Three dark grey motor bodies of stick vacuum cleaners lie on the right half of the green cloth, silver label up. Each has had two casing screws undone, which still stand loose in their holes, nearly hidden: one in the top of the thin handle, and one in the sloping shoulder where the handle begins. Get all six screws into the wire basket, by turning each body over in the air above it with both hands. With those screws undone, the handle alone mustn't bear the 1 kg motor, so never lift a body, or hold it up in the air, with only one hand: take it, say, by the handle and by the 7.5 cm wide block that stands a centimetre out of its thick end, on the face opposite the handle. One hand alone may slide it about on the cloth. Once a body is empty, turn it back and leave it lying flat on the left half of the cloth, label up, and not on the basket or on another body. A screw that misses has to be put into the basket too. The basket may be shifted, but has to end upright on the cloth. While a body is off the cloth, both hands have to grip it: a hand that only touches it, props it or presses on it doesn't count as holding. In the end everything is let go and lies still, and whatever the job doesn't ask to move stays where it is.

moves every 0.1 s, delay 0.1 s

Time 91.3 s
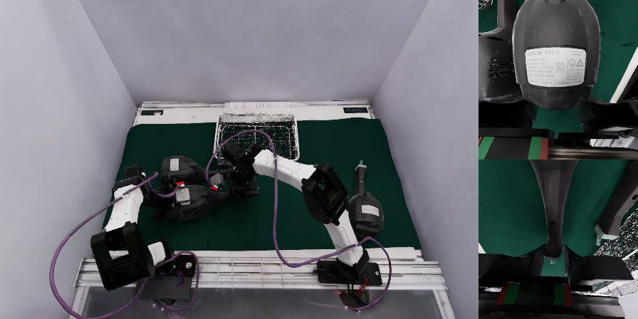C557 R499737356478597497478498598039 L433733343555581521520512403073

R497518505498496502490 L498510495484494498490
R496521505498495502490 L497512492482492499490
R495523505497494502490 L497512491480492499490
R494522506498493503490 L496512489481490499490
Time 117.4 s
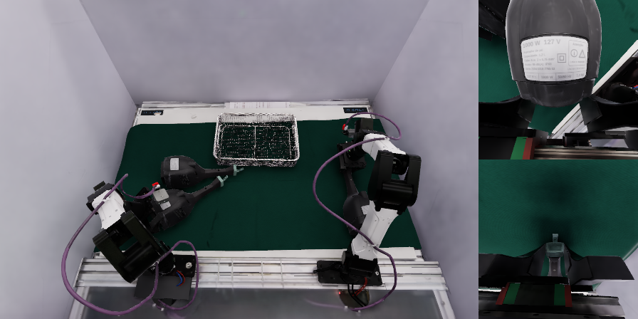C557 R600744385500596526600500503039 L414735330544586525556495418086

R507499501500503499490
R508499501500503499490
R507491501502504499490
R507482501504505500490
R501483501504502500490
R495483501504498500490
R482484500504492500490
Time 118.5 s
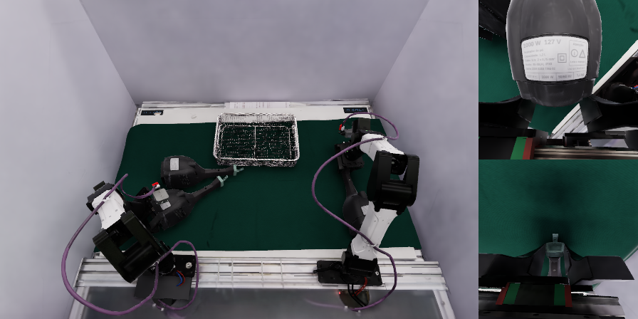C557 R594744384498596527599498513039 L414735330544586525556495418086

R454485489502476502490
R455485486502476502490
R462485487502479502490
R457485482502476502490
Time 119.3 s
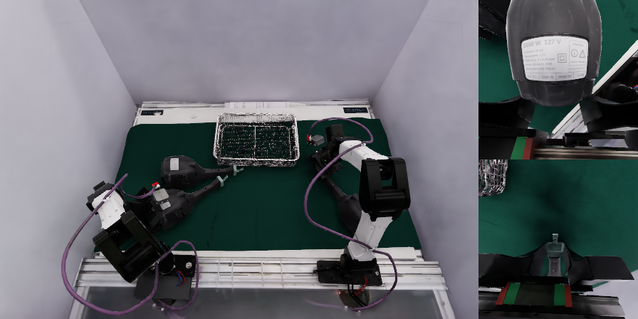C557 R573744377487596524586499550039 L414735330544586525556495418086

R467486476501479502490
R464486471501476503490
R465486468501475503490
R470486472501478503490
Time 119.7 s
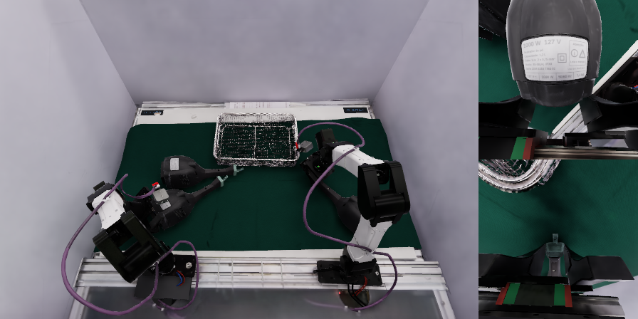C557 R564744369482596520573499568039 L414735330544586525556495418086

R469486467501476503490
R469486464500475503490
R474486468501478503490
R473486464500477503490
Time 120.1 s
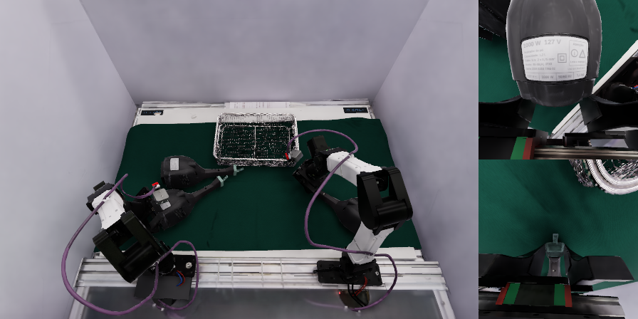C557 R557744361478596516558500581039 L414735330544586525556495418086

R474486461500476503490
R478486465501479503490
R478487460501476503490
R478487458501476503490
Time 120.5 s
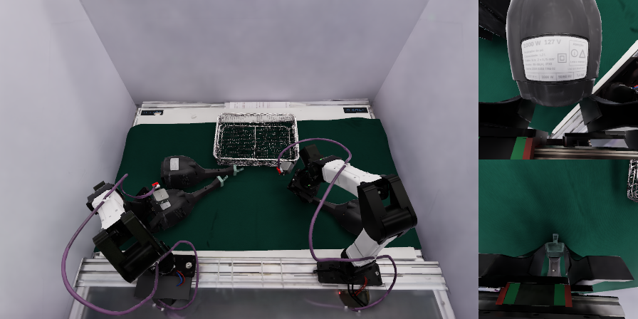C557 R552744353475596511544501590039 L414735330544586525556495418086

R482487463500479503490
R481486460500478503490
R480486459500477503490
R482487461501479503490
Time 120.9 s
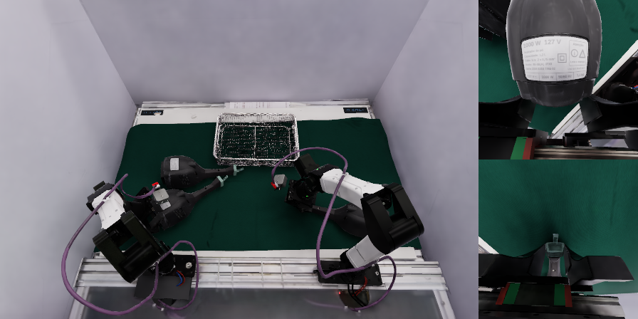C557 R548744342474596506526501597039 L414735330544586525556495418086

R478487459501478504490
R476487459500479504490
R475487461500480505490
R470487460500481505490
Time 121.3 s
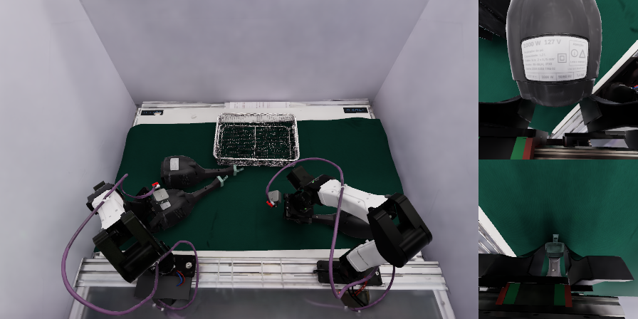C557 R544744329476597499502502600039 L414735330544586525556495418086

R467487461500482506490
R462486460500482507490
R457486462500484507490
R454486465500487508490
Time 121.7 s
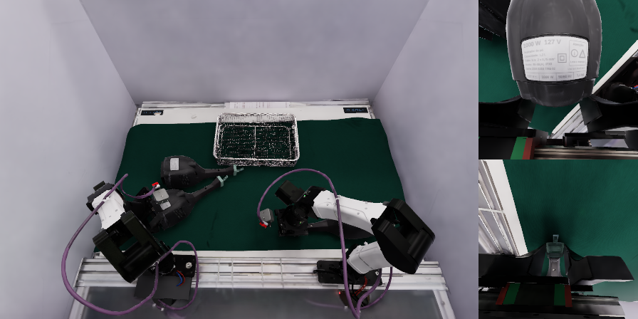C557 R537744317478597493481503598039 L414735330544586525556495418086

R451486467500490508490
R459486478500495509490
R452486483499498509490
R445485485499500510490
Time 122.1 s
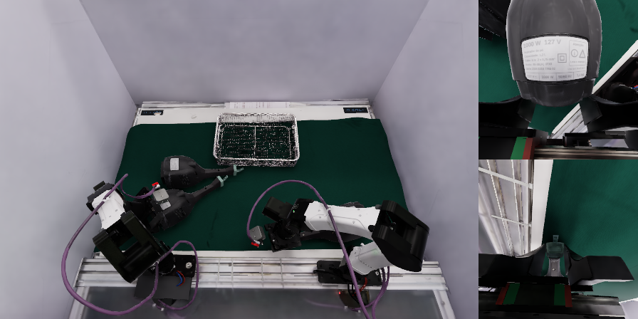C557 R531744311481598492473503596039 L414735330544586525556495418086

R435485482498499510490
R442485484498499512490
R439485490498503513490
R436485494498506513490
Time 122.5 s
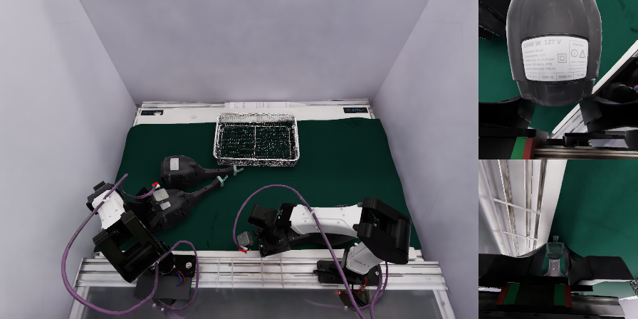C557 R522744308483598492471503596039 L414735330544586525556495418086

R426485496499508513490
R434485495499506514490
R437485505499509514490 L497499498
R439485515499514514490 L494497496
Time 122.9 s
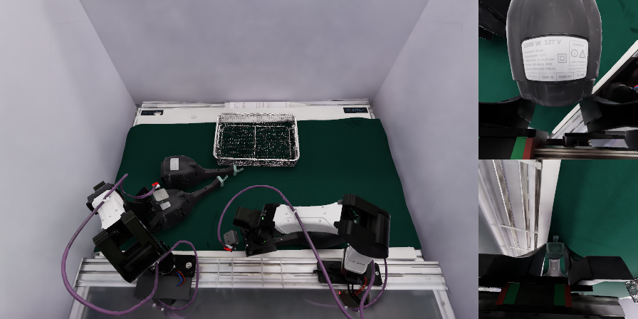C557 R510744309484599494479503598039 L414734330544586525556496418086

R437484521500516514490 L492495494
R443484532501521514490 L488488489
R452485539501523514490 L485482485
R461485536501521513490 L488483485
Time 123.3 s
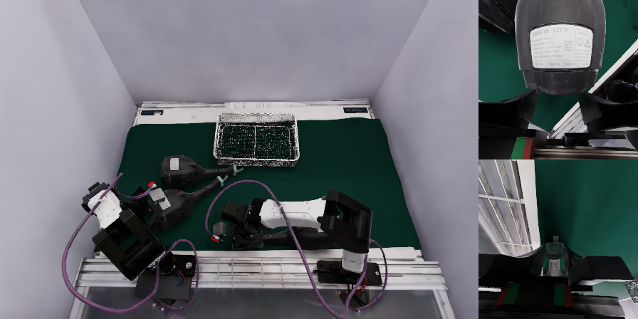C557 R501744315482598496493502600039 L410731329543586528558497419086

R470485540502522513490 L492482485498503499500
R476485542503523512490 L498482485497504498500
R478485536503520511490 L499485486497503498500
R483485542504523510490 L503482491496502500500
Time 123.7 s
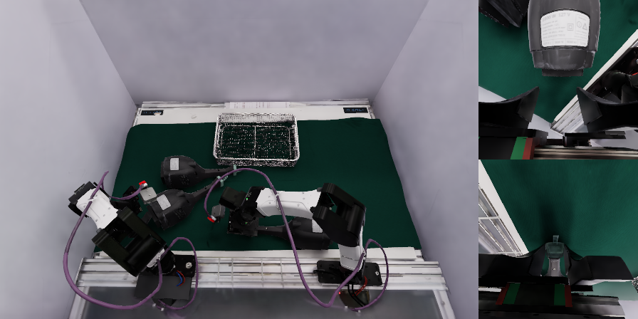C557 R500744325480598501512502599039 L406725328542586529558499419086

R487485544504525509490 L508480495495501502500
R487485538504521509490 L509482497495501502500
R491485541504524509490 L515475501494499504500
R495485541504525508490 L521471502493497505500
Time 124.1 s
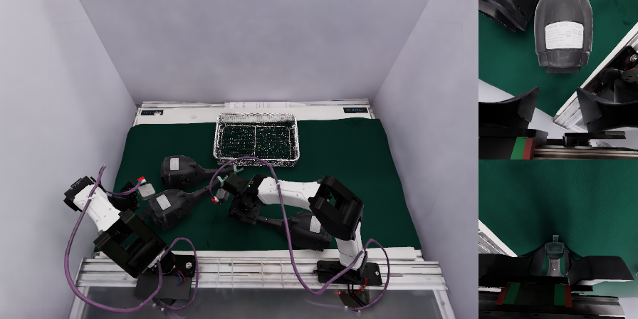C557 R501744336480598506530500595039 L407719329540588527557499418086

R494485535504522508490 L520474501493496504500
R499485538504524508490 L525476502494494504500
R503485539504525507490 L529480503493493503500
R501485534503522507490 L525485503493494503500
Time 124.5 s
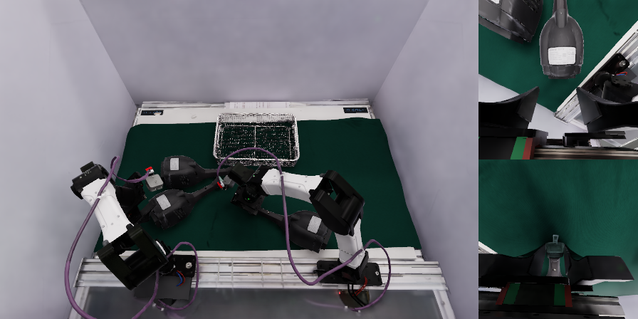C557 R505744345480597512547499588039 L415711333536590524556500417086

R506485536504524506490 L528487505494494503500
R509485535504525506490 L530490505495492503500
R507485530504523506490 L526493505496493503500
R511485531504524506490 L528493509499493503500
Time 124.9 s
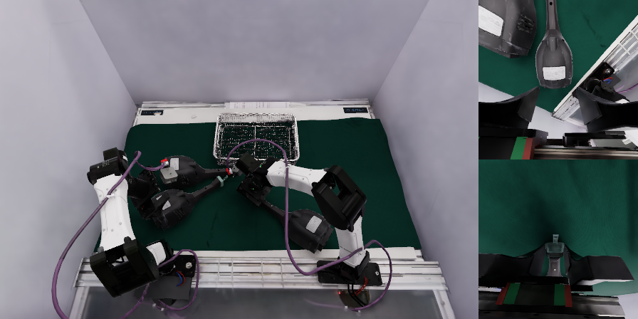C557 R510744354482597516563499578039 L427708335536592517553495415086

R514485530504525505490 L528494512500491504500
R513485527504524505490 L528496513501492504500
R516485527504525505490 L532496514502493503500
R518485525504525504490 L533497515503491502500
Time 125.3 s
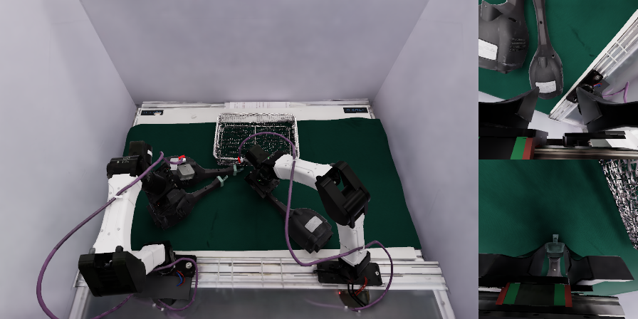C557 R518744362486597519577498564039 L439707336534593514555492417086

R518485524504525504490 L534498516504491502500
R520485522505525504490 L539499515504492501500
R522485520505526504490 L539500515505491501500
R522486519505525504490 L541500516505491501500
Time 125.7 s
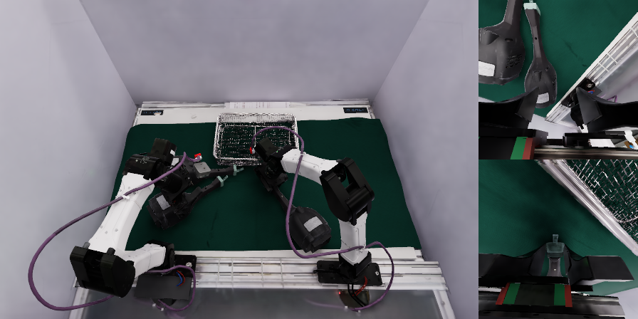C557 R525744366489597522586498551039 L450707336534593513555492417086

R527486517505527504490 L542500515506491500500
R531485516505528503490 L544501514507490499500
R533485515506528502490 L544501513508490499500
R535485511506528501490 L545501512508490498500
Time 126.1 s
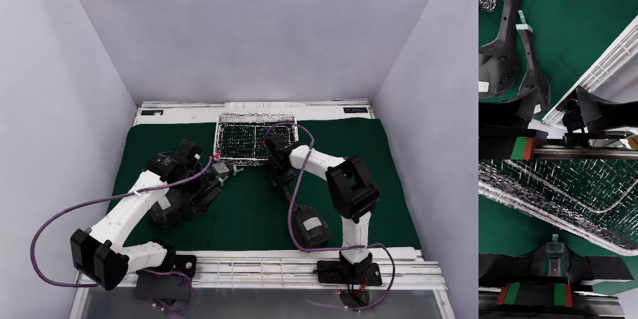C557 R533744371493597523594499533039 L463709336532594514557493418086

R536485508506527501490 L546502511508490498500
R538486506506527501490 L547501511509490497500
R540486504505527501490 L548501509510491496500
R541485502504527500490 L549500507510490495500
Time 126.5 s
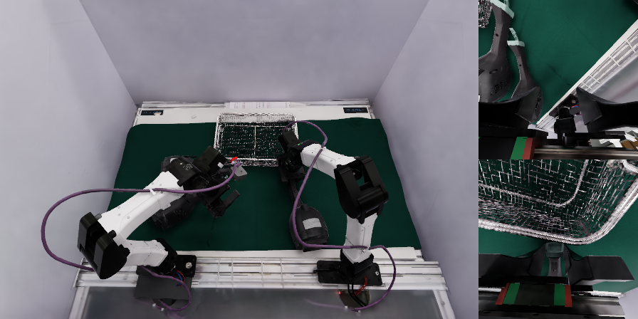C557 R544744373498597526599499513040 L476711334531594516559495419086

R540485501504526500490 L549500507510490494500
R540485500504525499490 L550501505510490493500
R540485500504525499490 L550501504510491493500
R538485500504524499490 L550501502511491493500
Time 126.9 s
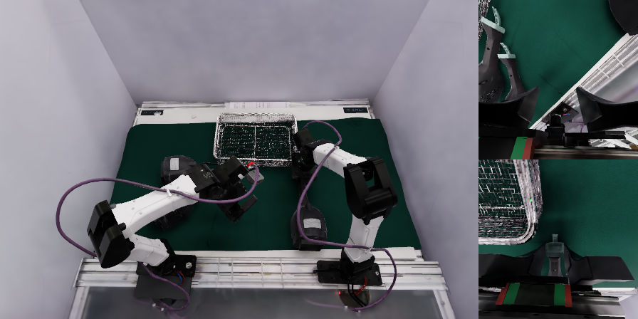C557 R557744374503597525600499490039 L491714330531593520562497421086

R539485500505525498490 L551501501511491492500
R539485500505525498490 L551501500511490491500
R540485501505525498490 L550501499511490491500
R541485501505526497490 L551502498511490490500
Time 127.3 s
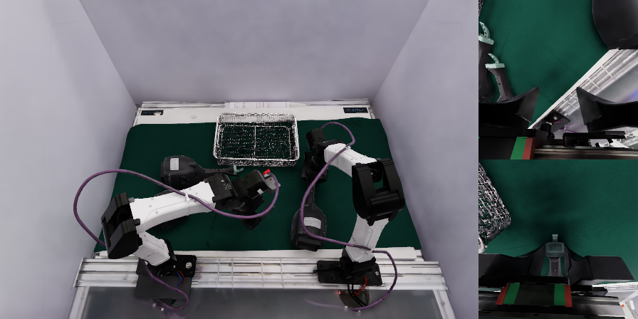C557 R566744373507597524597499475039 L502717326532591525564499423086

R542484500506526497490 L551502497511490490500
R542484499506525496490 L550502496511490490500
R540484498506524496490 L550502494511490489500
R539484498506523495490 L550502493511490488500
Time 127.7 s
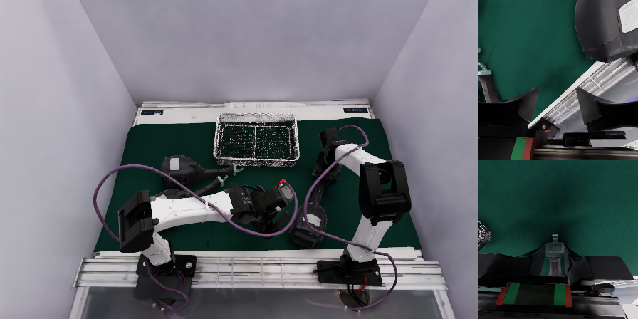C557 R576744372511597521590499456039 L514721320533589531566501425086

R537484499506521495490 L549502493511490488500
R534484499506520495490 L545502494511491488500
R530484500506517495490 L541500496510491488500
R525484501506515494490 L535498498510492489500
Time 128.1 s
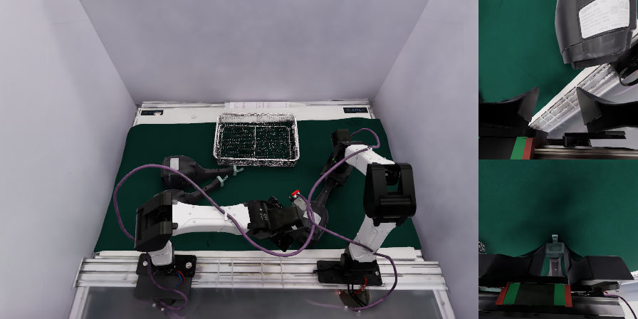C557 R584744370514597518582499443039 L525725314536586536569502428086

R522484501506513494490 L531495501509492489500
R519484502506511494490 L526493504508493490500
R518487503506511495490 L522494505508494491500
R517489503505510495490 L520494505507494491500
